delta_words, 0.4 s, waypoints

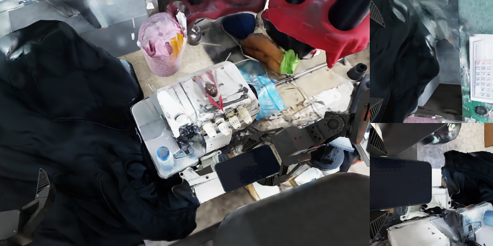R 169 657 133, -60 76 -23, -35 0 94, 79. L -329 511 101, -14 26 96, 99 3 14, 94. Camera 698, 0 93 36, 100 0 0

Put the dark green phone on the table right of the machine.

R right 123 up 70 away 95 tipaway 1 cw 10 close 41
